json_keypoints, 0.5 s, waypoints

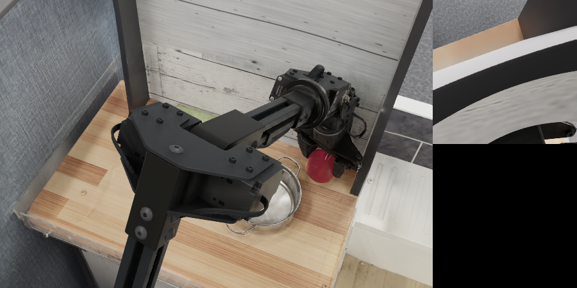R 409 -89 45, 18 -8 -98, -33 -95 2, 39. Camera -20 -119 625, 55 24 -80, 40 -92 0
{"arm": {"points": [387.1, -79.7, 163.0, 418.4, -61.4, 44.9, 399.2, -117.0, 45.8]}}

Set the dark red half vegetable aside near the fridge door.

{"arm": {"points": [327.7, -76.3, 187.8, 355.5, -77.0, 70.6, 349.0, -95.8, 70.9]}}
